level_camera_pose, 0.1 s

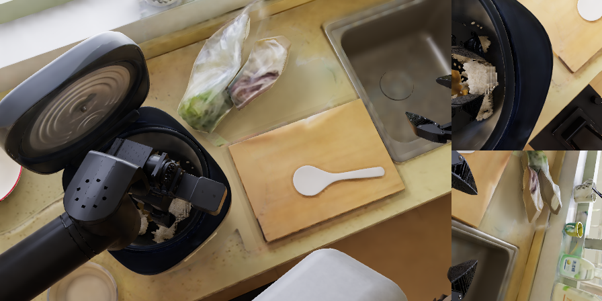R 375 871 394, -57 57 59, 70 -3 71, 92. L -93 944 193, 16 99 -6, -37 1 -93, 49. Camera 1060, 0 95 31, 100 0 0
R594718348443557559570497571092 L477736298516599494463501407049

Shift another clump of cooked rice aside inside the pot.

L478738298516599494463501407005
